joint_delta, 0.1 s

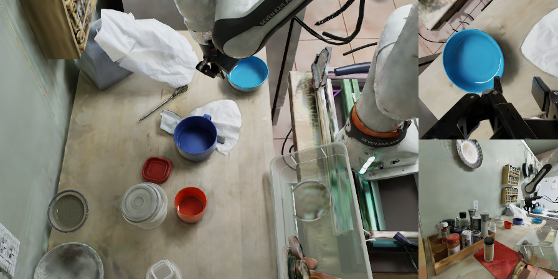R joints -15 -9 -2 -151 -17 130 36, 341 -155 126, -23 -15 -96, 64 72 -27, 40. Camera 375 600 1012, 1 -53 -85, -100 -1 0

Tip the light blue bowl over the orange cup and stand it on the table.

R487519498483475544556500
